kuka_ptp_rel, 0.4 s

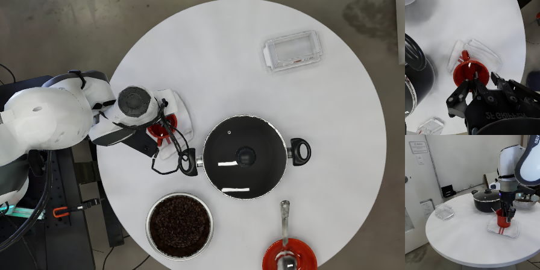R joints 11 27 0 -144 -3 172 -36, 439 97 80, 0 0 -100, -77 64 0, 38. Camera 547 -76 1386, 2 7 -100, 98 -22 1

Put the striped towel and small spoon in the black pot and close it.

PTP_REL {A1 0.00, A2 0.00, A3 0.00, A4 0.00, A5 -0.06, A6 0.00, A7 0.17}
GRIP(0.0)
